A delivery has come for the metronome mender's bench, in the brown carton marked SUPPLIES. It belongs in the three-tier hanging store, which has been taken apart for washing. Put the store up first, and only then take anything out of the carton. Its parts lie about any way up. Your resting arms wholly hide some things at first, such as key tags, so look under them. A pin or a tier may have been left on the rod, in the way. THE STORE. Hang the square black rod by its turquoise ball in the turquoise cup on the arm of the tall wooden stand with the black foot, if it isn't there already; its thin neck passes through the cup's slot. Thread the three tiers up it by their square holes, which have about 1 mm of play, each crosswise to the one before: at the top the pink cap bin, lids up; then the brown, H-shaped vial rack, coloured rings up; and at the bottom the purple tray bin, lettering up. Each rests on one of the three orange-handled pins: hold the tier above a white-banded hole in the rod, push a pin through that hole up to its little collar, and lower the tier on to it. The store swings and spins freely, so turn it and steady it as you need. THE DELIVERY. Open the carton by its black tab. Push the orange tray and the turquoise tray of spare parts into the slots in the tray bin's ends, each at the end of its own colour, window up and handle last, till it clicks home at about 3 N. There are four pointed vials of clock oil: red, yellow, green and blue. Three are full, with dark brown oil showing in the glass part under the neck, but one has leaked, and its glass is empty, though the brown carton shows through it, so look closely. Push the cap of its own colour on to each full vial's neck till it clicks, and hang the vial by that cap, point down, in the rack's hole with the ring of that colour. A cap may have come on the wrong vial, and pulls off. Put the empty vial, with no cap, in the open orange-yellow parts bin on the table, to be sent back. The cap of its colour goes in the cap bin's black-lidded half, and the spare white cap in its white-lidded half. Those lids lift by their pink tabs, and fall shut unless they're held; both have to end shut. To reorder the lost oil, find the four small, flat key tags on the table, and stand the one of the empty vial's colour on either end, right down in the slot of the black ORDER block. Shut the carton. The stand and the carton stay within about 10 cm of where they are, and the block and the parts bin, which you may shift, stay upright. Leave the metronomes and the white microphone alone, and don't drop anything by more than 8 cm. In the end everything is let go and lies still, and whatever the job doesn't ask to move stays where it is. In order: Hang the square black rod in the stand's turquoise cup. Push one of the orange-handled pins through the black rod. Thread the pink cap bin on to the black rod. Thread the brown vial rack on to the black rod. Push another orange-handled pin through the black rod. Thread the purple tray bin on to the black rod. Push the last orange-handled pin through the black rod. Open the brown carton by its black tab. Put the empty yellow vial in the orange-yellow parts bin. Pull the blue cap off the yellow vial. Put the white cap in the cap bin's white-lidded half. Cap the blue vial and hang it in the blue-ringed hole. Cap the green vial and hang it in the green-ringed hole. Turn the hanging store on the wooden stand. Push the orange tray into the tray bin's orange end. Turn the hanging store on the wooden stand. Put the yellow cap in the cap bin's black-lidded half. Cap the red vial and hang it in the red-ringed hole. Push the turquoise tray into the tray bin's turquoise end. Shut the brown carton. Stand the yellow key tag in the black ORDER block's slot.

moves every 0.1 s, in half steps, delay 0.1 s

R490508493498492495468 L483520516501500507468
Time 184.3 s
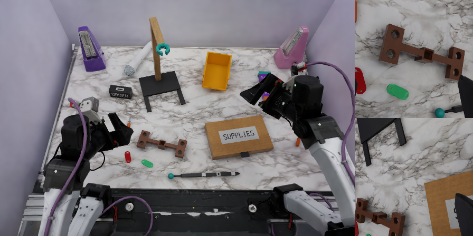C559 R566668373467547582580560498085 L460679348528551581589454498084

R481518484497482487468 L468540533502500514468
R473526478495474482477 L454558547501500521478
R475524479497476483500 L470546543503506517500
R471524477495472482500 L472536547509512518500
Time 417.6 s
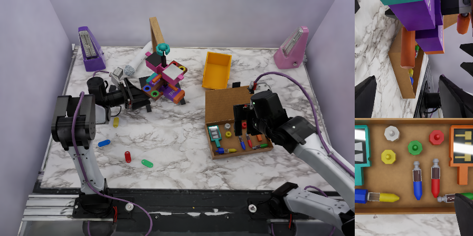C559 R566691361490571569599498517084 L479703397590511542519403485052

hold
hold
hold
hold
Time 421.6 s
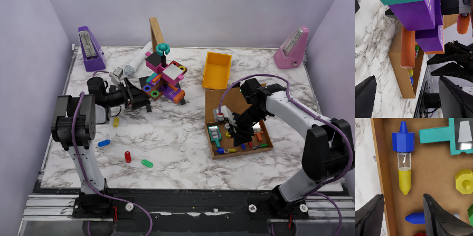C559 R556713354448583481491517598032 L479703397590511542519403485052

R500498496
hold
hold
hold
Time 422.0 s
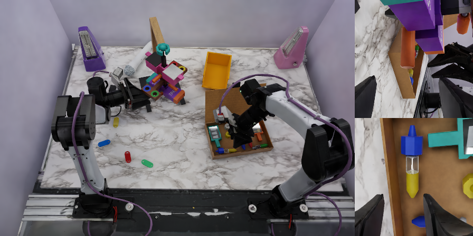C559 R556713353447582479490519598032 L479703397590511542519403485052

hold
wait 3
R497508501503502499489
R495514497502502501489
R492520494500502500492
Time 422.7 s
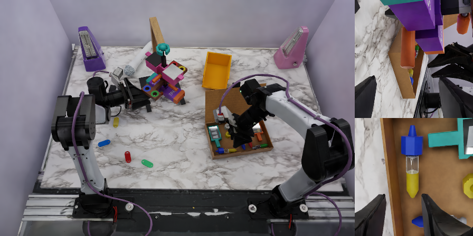C559 R556713353447582479490519598026 L479703397590511542519403485052

R491524491
R488526488498504499500
R488526488
R490526488497506501500
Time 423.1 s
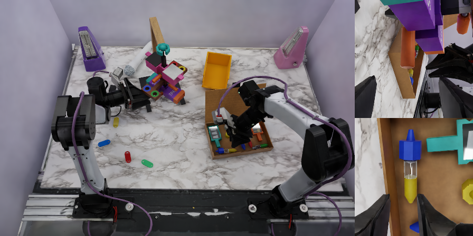C559 R555715352447582479490518598022 L479703397590511542519403485052

R493518492
R496512494
R496508494
R497508492
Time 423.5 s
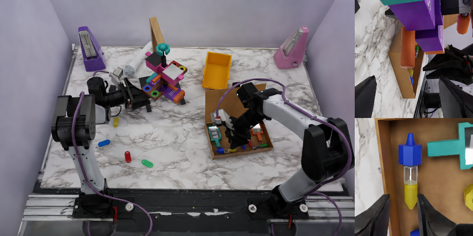C559 R554716352447582480490518598022 L479703397590511542519403485052

R497508492
R498508490
R497506492
R497502496
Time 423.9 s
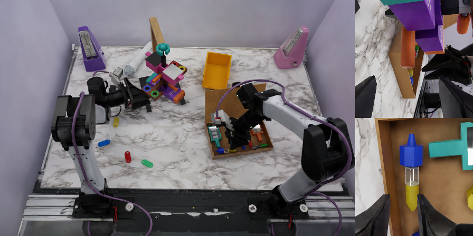C559 R554717351446582479492519598022 L479703397590511542519403485052

R496498500
hold
hold
hold
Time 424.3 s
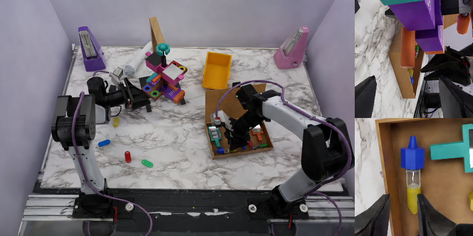C559 R554718351446582479492520598022 L479703397590511542519403485052

R501516498
R502528496
R504538497498500499500
R501536503
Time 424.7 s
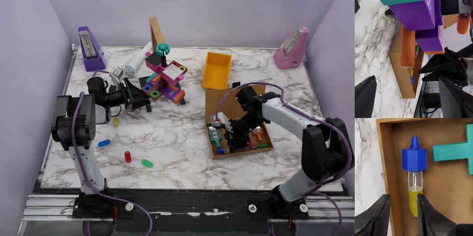C559 R554720350446582479492520598022 L479703397590511542519403485052

R498526508
R499528506
R500530504
R502534501
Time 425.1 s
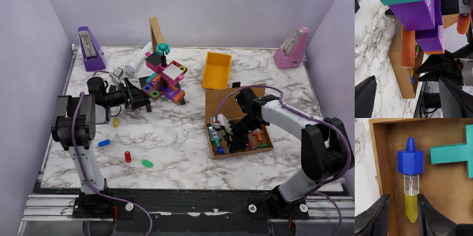C559 R554722351445582481492518598022 L479703397590511542519403485052

R502534501496500498500
R502534501
R501532503
R501526503
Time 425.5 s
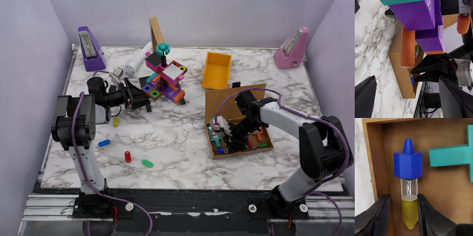C559 R554725351445582481492518598022 L479703397590511542519403485052

R501520503
R502516501
R503514499
R503514499
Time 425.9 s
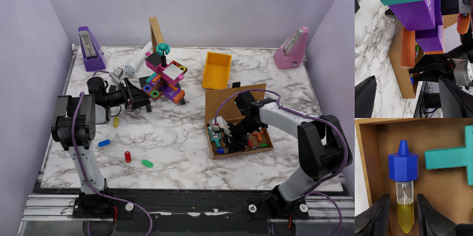C559 R553726351445582481492517598022 L479703397590511542519403485052

R504514497
R503512499
R502506501
R502504501
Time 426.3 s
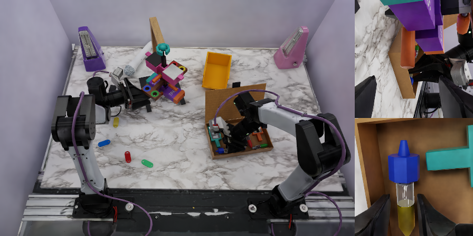C559 R554728351446582480492519598022 L479703397590511542519403485052

R502504501
R502502501
R502500501
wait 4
R502500501501500498485
R502500501501500498485
R502500501501500498490
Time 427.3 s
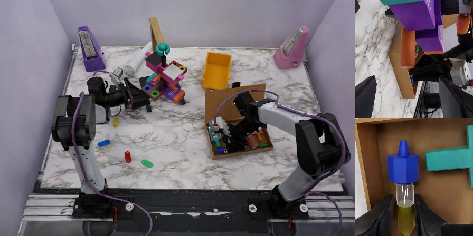C559 R554728351446581480492519598015 L479703397590511542519403485052

R502500501503500499494
R502500501501500498494
R502500501503500499494
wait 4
R500472504
R498444508504500500490
R500428504
R501414503502500501490
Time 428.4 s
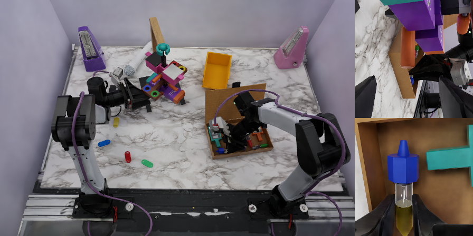C559 R554726351446582480492519598013 L479703397590511542519403485052

R501430498
R504454493
R504472491
R503476495
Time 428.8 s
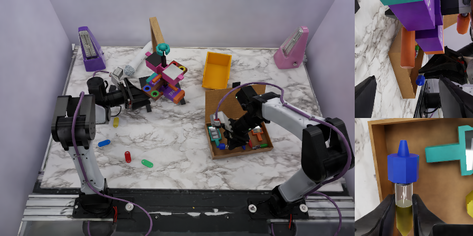C559 R554719351446582481492518598013 L479703397590511542519403485052

R500476500
R498476504
R498478504
R498484504
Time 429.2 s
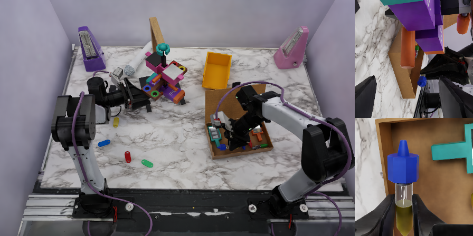C559 R554718351446582480492519598013 L479703397590511542519403485052

R500490500
hold
hold
hold
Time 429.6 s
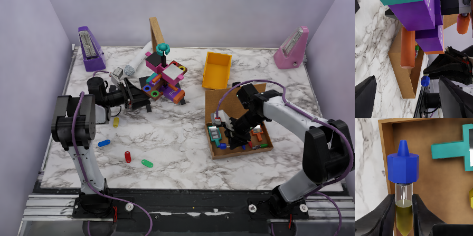C559 R554716351446582480492519598013 L479703397590511542519403485052

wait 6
R475486514498506508490 L492506471500498500492
R452470525496514513490 L486510442499496502492
R432458533490520520490 L481514417498494504494
R418454531486524524490 L481496421503488508500
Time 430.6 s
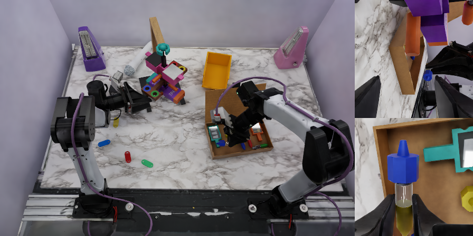C559 R551713353443581483495517598013 L479705392590512542519402489044

R415456527480526526490 L484482434505484512500
R420460525479526525490 L487482445503482513500
R410450529478528527490 L503464445494478517500
R399440537478532531490 L516450445486476520500
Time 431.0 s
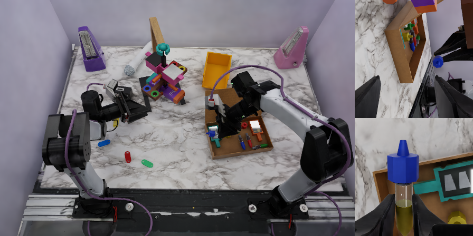C559 R541705358434574486504522597013 L477701381587514548524404485044

R388430540476534535490 L532426453482472518500
R384424545475536537490 L543416463480468517500
R390430546476536535490 L540452478472468515500
R396436547479534532490 L532478494467466513500
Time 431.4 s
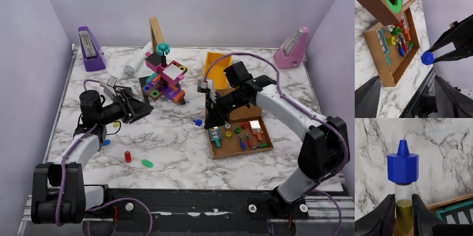C559 R527694363423563492516531594013 L483683372580518557533407482044

R412448543481530529490 L522502500467470513500
R440464531488520521490 L529508501470470512500
R464476518491512513490 L536498500476470513500
R479488512496506509490 L528492503485476508500
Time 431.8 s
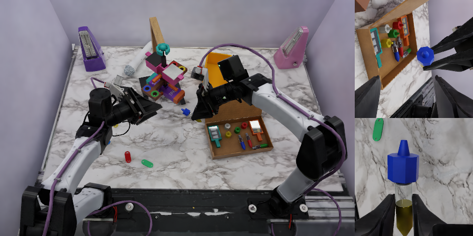C559 R518687367416555499525541588013 L490679370573528562539408495044

R482492509498502508490 L523492507487476507500
R484494510503500508490 L518496513489476508500
R484494510504498506490 L523498512489478508500
R484494510505498507490 L522494509493484505500
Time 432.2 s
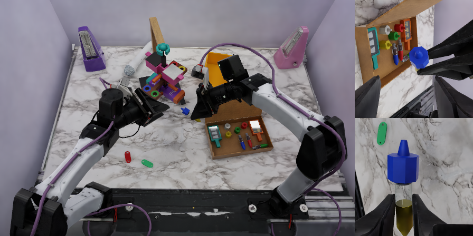C559 R517686366416554499527544586013 L495678368568534565543410502044

R484494510505498507490 L514500512493484505500
R484496510504498506490 L510506512493484505500
R487500507 L513506509493488505500
R493502505 L514506507493488505500
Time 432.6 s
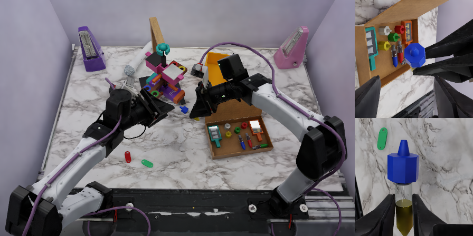C559 R516685367415552500526543587013 L498677367564537567546411505044

R496506503 L516506508493490505500
L517506506495490506500
L512506508496492504500
L506504510496492503500
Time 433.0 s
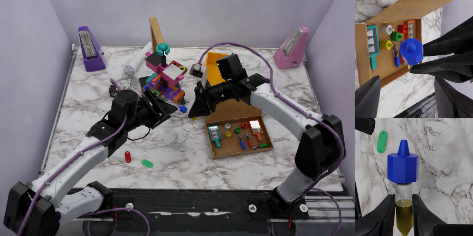C559 R515686368414551499525543587013 L501678367562540567548413508044

L501500512497492501500
L501500512497494501500
L504500511
L504498509
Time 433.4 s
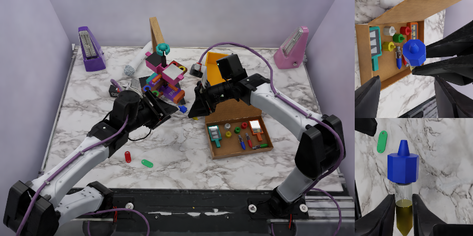C559 R515686368414551499525543587013 L501679367560541568549413509044

L503498508
L503498504
hold
hold
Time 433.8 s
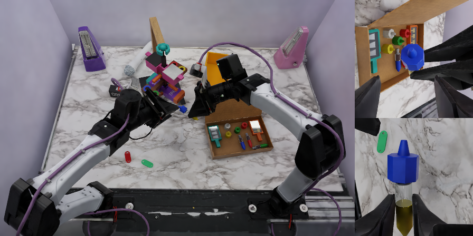C559 R515686368414551499525543587013 L501679368559542569549413510044

hold
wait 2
L514504503487496500500
L529508505472490502500
L538514510465488503500
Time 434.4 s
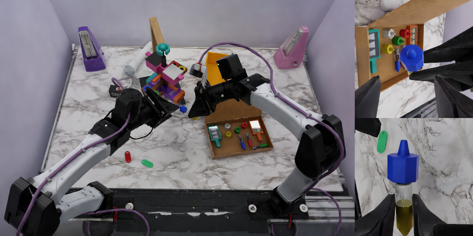C559 R515686368414551499525543587013 L503678368559543568549414513044

L531520509465486503500
L516528508470486503500
L508528506479490503500
L505522507487492503500
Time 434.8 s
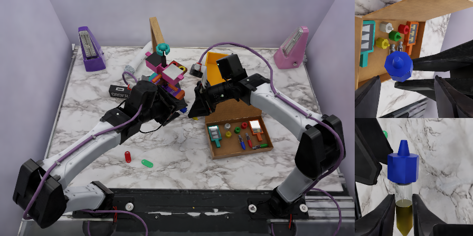C559 R515686368414551499525543587013 L509680370556554563548417528044

L504518509495496502500
L506514510
L507510513
L509506513
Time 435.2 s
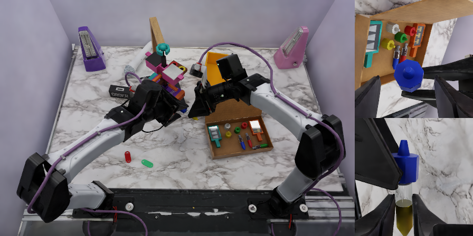C559 R515686368414551499525543587013 L509683371554558562549419533044

L507500513
L506492510
L506486510504498496500
L504486509504498496500
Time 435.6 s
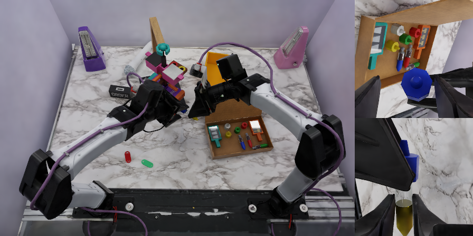C559 R515686368414552499525543587013 L510685372553559561550420534044

L505488507504500496500
L504492506
L502494505
L503496504
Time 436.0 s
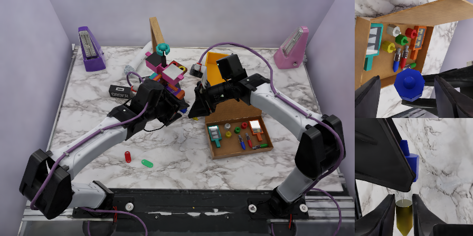C559 R515686368414552499525543587013 L510684372553558562549419533044

hold
hold
hold
L498504499
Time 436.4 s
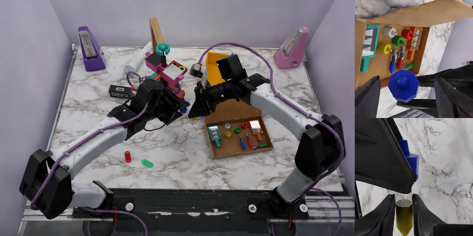C559 R515686368414552499525543587013 L511683373554556563548418532044

L498504499
L498504499
L498504499
L498504499
L499504497
L498504499
L498504499
hold
L499504497
L499504497
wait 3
L499502497500500500465
L499504497500500500465
L499504497500500500476
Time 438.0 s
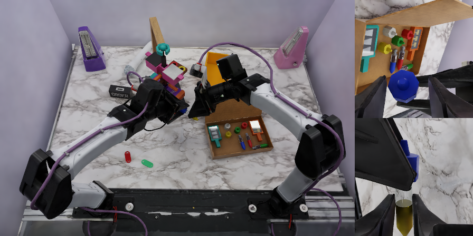C559 R515686368414552499525543587013 L511684373554557562548419532029

L500496500501500498488
L500496500500498500488
L500496500500498500488
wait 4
R505502498 L494494504
R509504496 L490492506
R515506492 L485490508
R519508489 L482488509
R524510487 L479484512
